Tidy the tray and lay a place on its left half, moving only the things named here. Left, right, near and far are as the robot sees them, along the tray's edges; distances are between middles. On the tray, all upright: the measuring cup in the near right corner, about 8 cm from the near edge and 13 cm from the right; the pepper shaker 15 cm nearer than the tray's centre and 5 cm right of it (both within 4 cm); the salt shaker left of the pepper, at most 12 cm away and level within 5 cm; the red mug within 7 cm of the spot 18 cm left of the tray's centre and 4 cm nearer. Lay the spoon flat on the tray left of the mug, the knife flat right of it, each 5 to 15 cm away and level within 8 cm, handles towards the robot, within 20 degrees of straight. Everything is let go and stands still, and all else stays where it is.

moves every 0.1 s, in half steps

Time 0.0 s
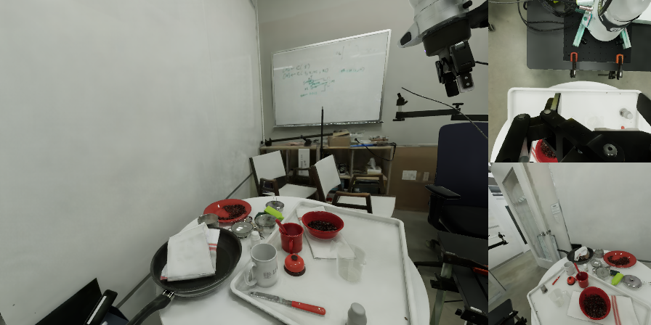C515 R631502375521595478447491416084e689444297

R486520500501504502500
R470542499504508502500
R453564499507514503493
R441578495507518503493
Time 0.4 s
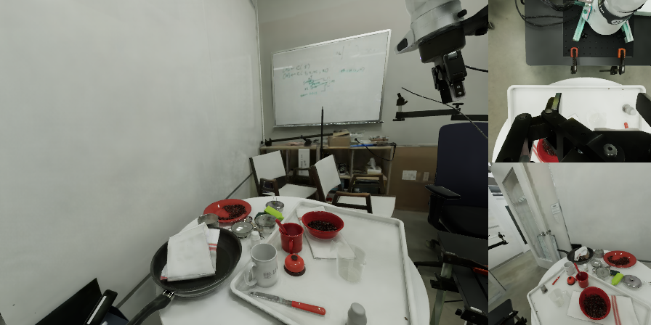C515 R628508375519596479445493417079e689444297

R437582493507518503495
R452562494504514502500
R452562494504516502495
R448564495505518504495
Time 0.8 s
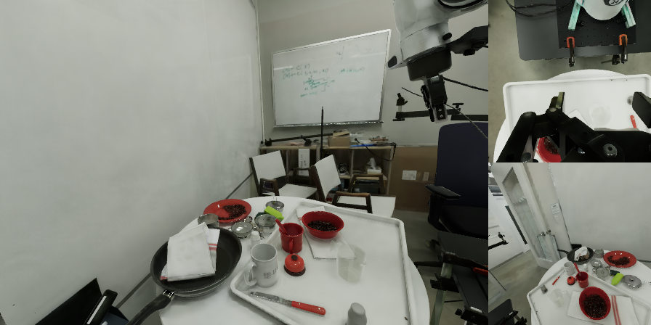C515 R621519375517597481439495421074e687443298

R441572495506520505500
R451560495505516504500
R449564494505516504500
R445566494507518503500
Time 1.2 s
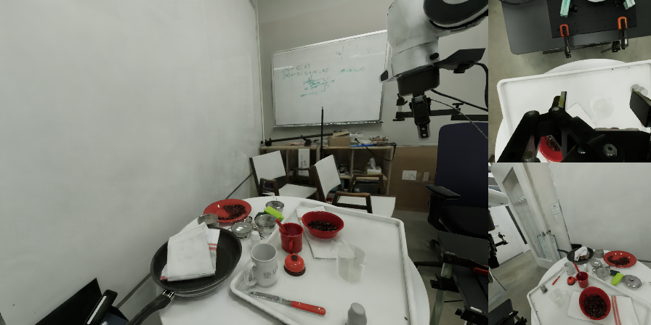C515 R614528375514598483433497425072e684442300

R441574495507520503500
R451562495504516502500
R451564495504516502491
R446568496504518502491
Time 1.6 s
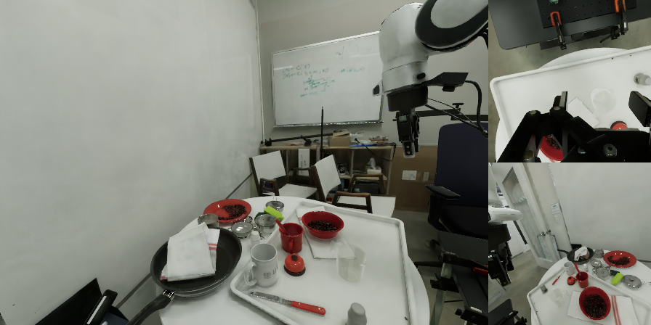C515 R606538375512598486428498430066e680441302

R441574495506520501493
R449562494506516501500
R449564494506516501500
R446568496506518501500
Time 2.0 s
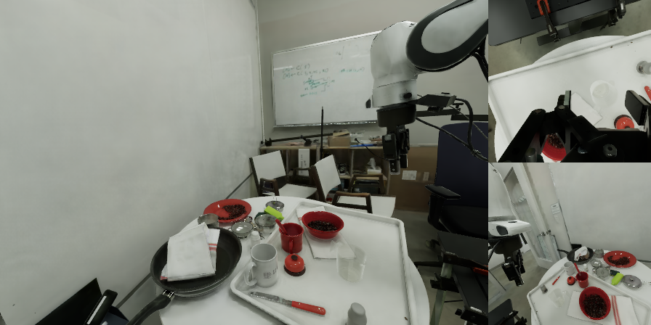C515 R599548375510599489423501436062e675439306

R442576497506520501500
R451564495503516500500
R451568495503516500491
R446570496504518502491
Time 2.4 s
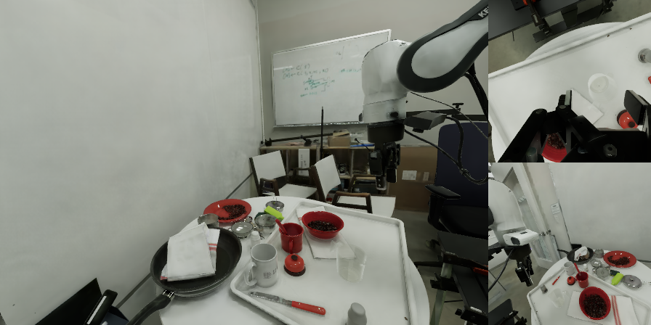C515 R592558374509599491419502442057e668438311

R440576498506520501493
R451564495504516499500
R449568494502514499500
R446570496503514500500
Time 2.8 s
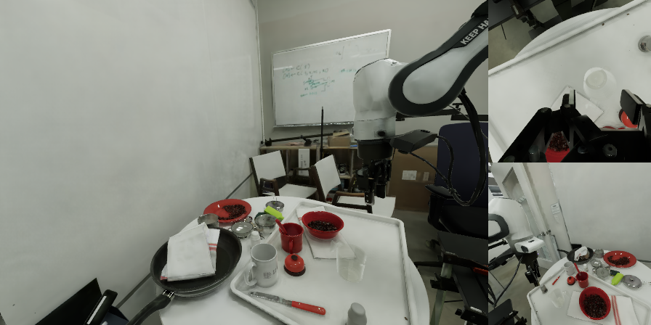C515 R586568374508599494415504447053e659438317

R438576499503516500500
R447564501502514499500
R444566500502514499494
R439570503502514499494
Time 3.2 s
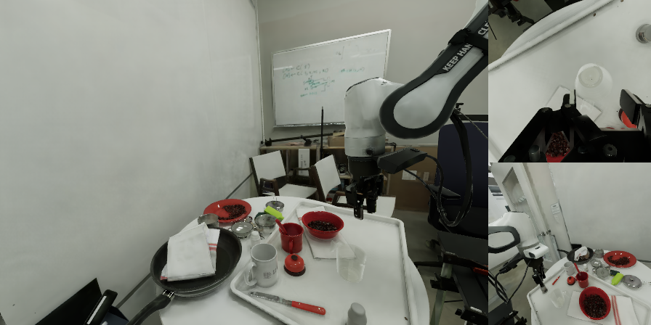C515 R579578373508600495412505453049e650439323

R435578504504514499495
R446566503503512498500
R450568505505512497496
R454562508506514498500
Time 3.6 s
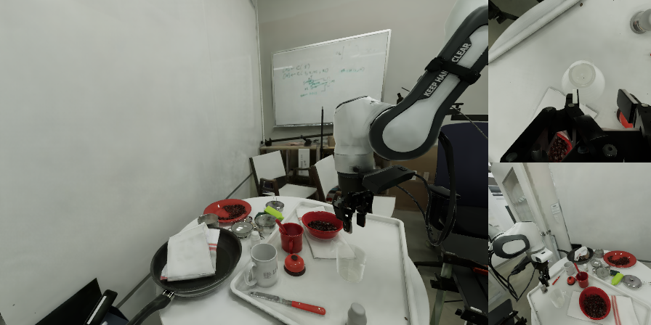C515 R572587372508600496409505458044e640442329

R455558509506514498500
R460552506506512498500
R466544507505510497500
R470536506505508497500
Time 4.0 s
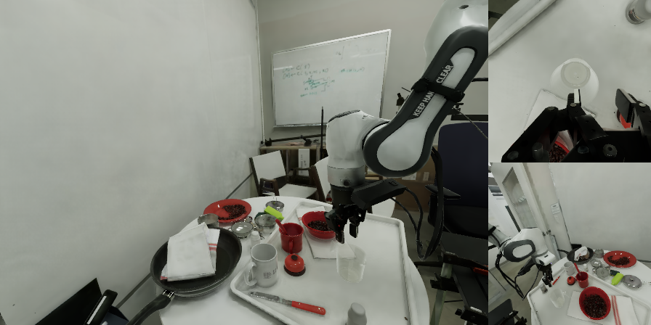C515 R568595372508600498407507464043e632445333

R477524509503506498500
R482520510504508499500
R485518510506508498500
R488520511506510498500
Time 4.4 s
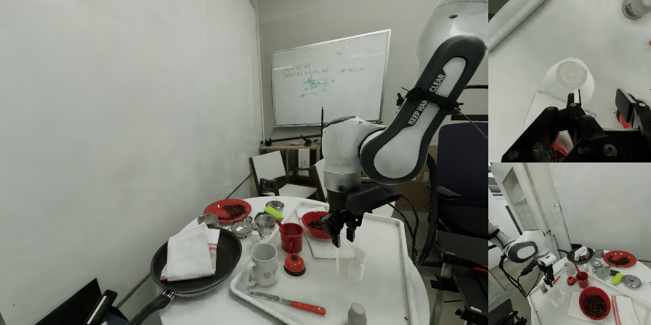C515 R566597372509600499406508467043e629447334

R487520509506510498500
R487522509506510498500
R490520510506508498500
R491514508506506498500
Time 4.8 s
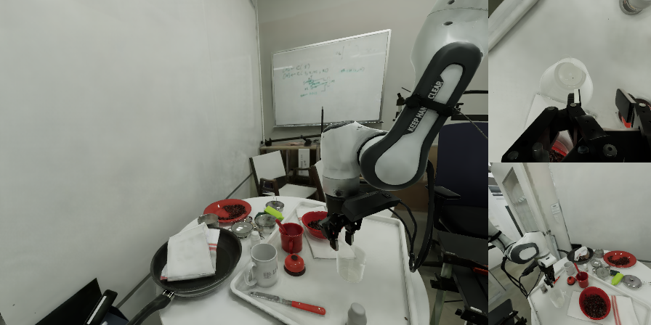C515 R565600372509600501405509471043e627448335

R492508510
R494504509
R495502511
R495502511
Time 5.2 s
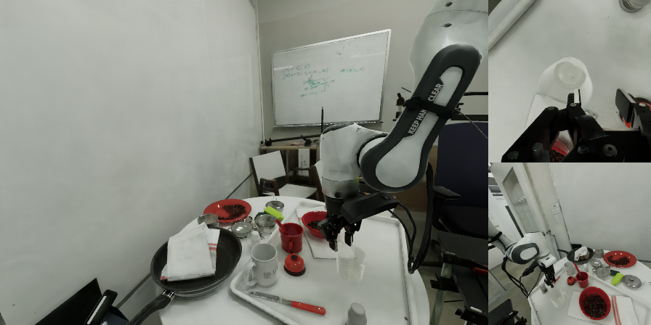C515 R564600372509600502404509472043e626449335

R496502508
R496504505
hold
hold
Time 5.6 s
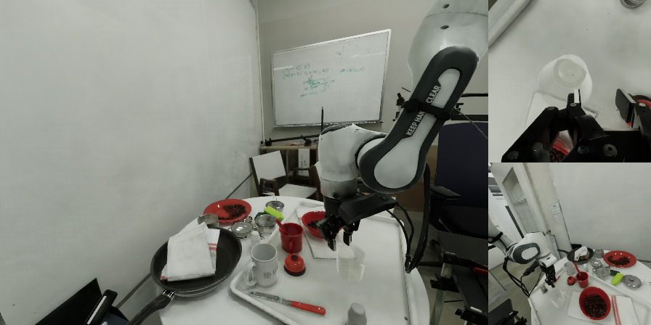C515 R564601373510600502404510473043e625449335

hold
hold
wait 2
R503522500
R506544501498500501500
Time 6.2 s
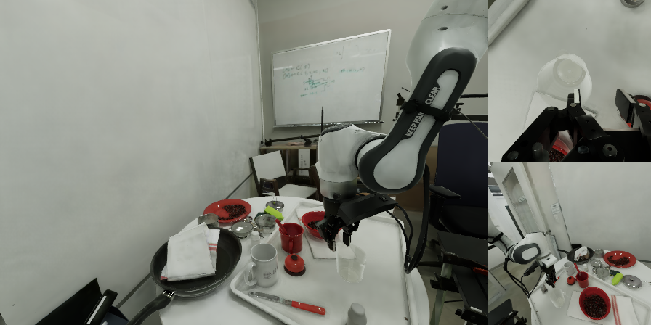C515 R564602373509600503404510473043e624450336

R508566501497500500494
R510580500497500500494
R508572501497500500488
R505558504500500500492
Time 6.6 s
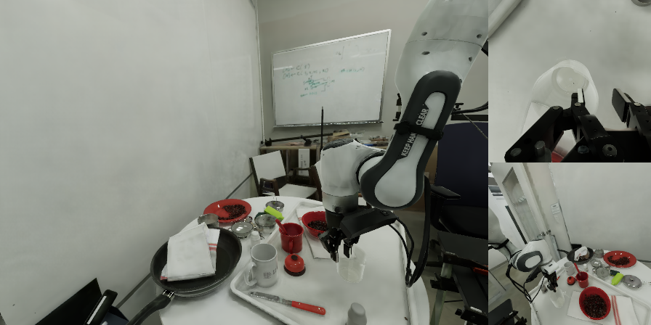C515 R565612373509600502404509473032e619454339

R501534504500500500494
R498516504
R497504502
R497498502
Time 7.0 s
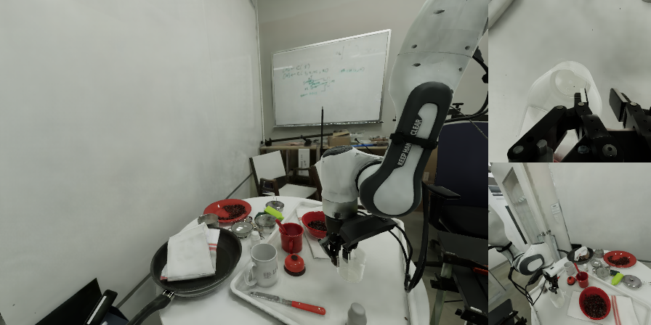C515 R565615374509600502404510473029e616457341

hold
hold
R500498500500500500476
R500498500500500500476
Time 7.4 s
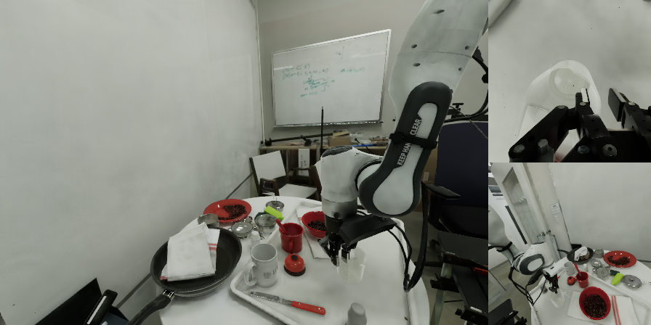C515 R565615374509600502404509473022e616457341

R502498499500500500474
R502498499500500500483
R502498499500500500491
R502496499
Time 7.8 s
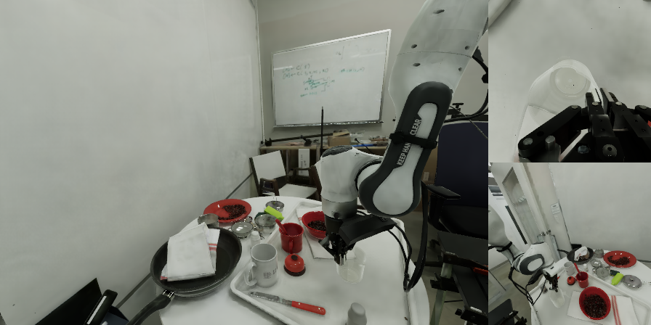C515 R565615374509600502404509473004e617457341

R502476499
R502454499
R502424499
R505398497
R510412493
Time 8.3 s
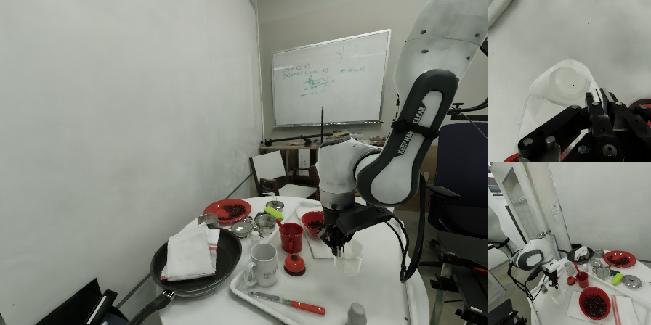C515 R563608376509600503404509473004e620454339

R514438488
R517466483
R518486480496498498496
R516494481495498496496
